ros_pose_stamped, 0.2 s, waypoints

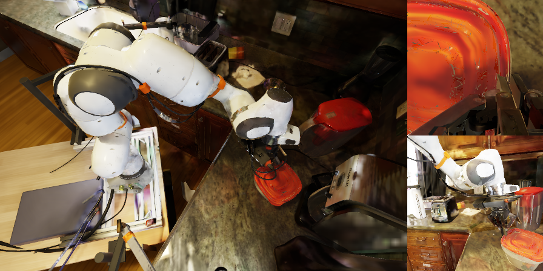R 540 -133 314, 7 -19 -98, -31 93 -20, 9. Camera 229 -403 1067, 11 51 -85, 98 -21 0
pose: {position: {x: 0.5397, y: -0.1329, z: 0.3136}, orientation: {x: -0.161, y: 0.982, z: -0.101, w: 0.017}}
gripper: {position: 0.0090}

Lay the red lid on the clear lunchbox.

pose: {position: {x: 0.5392, y: -0.1337, z: 0.3134}, orientation: {x: -0.162, y: 0.981, z: -0.104, w: 0.019}}
gripper: {position: 0.0030}
